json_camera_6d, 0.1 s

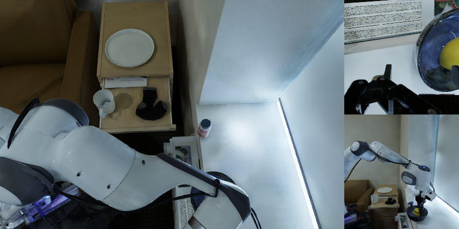R 149 375 812, 1 20 98, 6 -98 19, 83. Camera 1052, 1 -45 -89
{"arm": {"position": [0.149, 0.375, 0.812], "rotation": [-0.998, -0.055, 0.022, 0.059, -0.979, 0.194], "gripper": 0.083}}

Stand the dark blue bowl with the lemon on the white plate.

{"arm": {"position": [0.152, 0.370, 0.812], "rotation": [-0.999, -0.043, 0.013, 0.045, -0.984, 0.172], "gripper": 0.082}}
